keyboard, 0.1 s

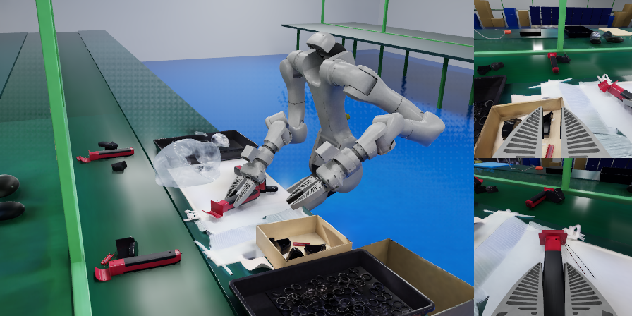R -18 764 1625, -56 63 -54, -70 0 72, 39. L 175 647 1368, -80 57 -19, -23 -1 97, 31. Camera 803, 0 34 94, 100 0 0

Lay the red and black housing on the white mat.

R> d2 f2 s1 x31
